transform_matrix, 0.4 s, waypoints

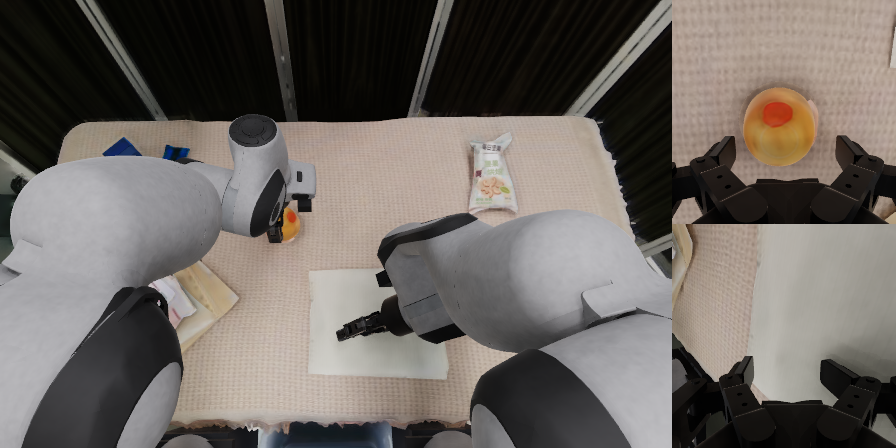R 255 -70 30, -18 67 -72, 17 -70 -70, 60. L 500 90 56, -2 2 -100, -100 -2 2, 85. Camera 162 -36 873, 37 0 -93, -1 -100 0
right matrix: 0.969 0.174 -0.178 0.255 0.248 -0.697 0.673 -0.070 -0.007 -0.696 -0.718 0.030; gripper: 0.060
left matrix: 0.018 -1.000 -0.018 0.500 -1.000 -0.018 0.023 0.090 -0.023 0.018 -1.000 0.056; gripper: 0.085

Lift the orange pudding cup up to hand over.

right matrix: 0.973 0.161 -0.165 0.239 0.230 -0.677 0.700 -0.165 0.001 -0.719 -0.695 0.034
left matrix: 0.011 -1.000 -0.001 0.503 -1.000 -0.011 0.005 0.087 -0.005 0.001 -1.000 0.023
